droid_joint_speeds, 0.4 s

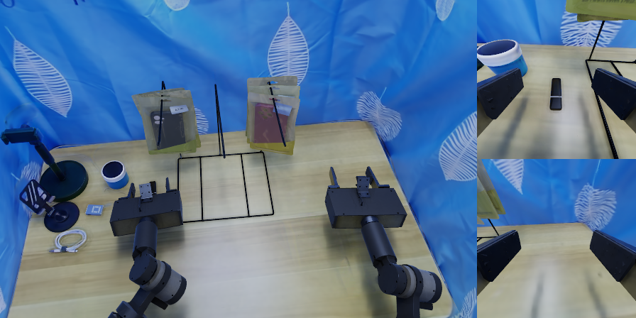R joints -97 100 97 -111 12 29 -21, 575 -287 104, 97 0 -26, 0 -100 0, 85. L joints 56 95 124 69 -146 56 -55, 577 230 52, 89 15 -44, 17 -99 0, 83. Camera 78 4 867, 58 -1 -81, -1 -100 0

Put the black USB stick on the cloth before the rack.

[0.00, 0.00, 0.00, 0.00, 0.00, 0.00, 0.00, 0.00, -0.03, -0.05, 0.02, -0.15, -0.03, -0.14, -0.07, 0.25]
